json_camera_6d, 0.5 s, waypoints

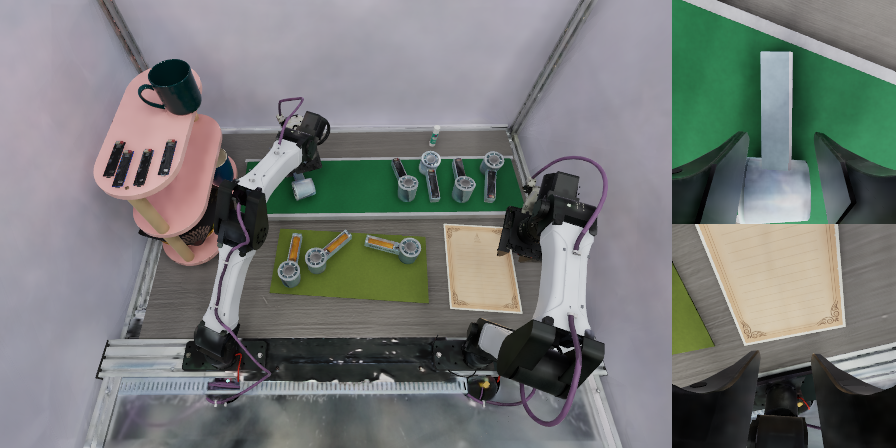R 406 66 853, 11 19 98, 96 25 -16, 43. L -112 -167 1115, -24 -8 97, 93 -30 21, 54. Camera 966, -2 -49 -87
{"right": {"position": [0.406, 0.066, 0.853], "rotation": [0.274, -0.950, 0.150, 0.955, 0.251, -0.157], "gripper": 0.043}, "left": {"position": [-0.112, -0.167, 1.115], "rotation": [-0.271, -0.951, -0.150, 0.931, -0.299, 0.208], "gripper": 0.054}}

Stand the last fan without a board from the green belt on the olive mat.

{"right": {"position": [0.406, 0.066, 0.853], "rotation": [0.273, -0.950, 0.149, 0.955, 0.250, -0.158], "gripper": 0.043}, "left": {"position": [-0.115, -0.160, 1.127], "rotation": [-0.258, -0.958, -0.127, 0.934, -0.281, 0.222], "gripper": 0.055}}
